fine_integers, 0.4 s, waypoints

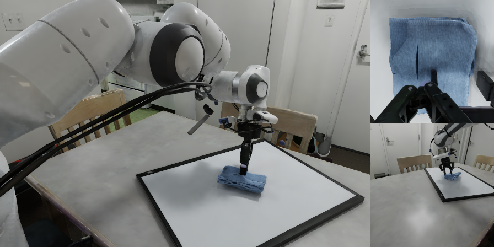R 672 -81 37, -34 -11 -93, 88 30 -36, 56. Camera -14 -364 537, 72 56 -41, 62 -79 0
67153,-8066,3715,-16906,-23445,4341,5617

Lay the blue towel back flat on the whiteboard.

67774,-8075,3531,-17034,-23589,4143,5625
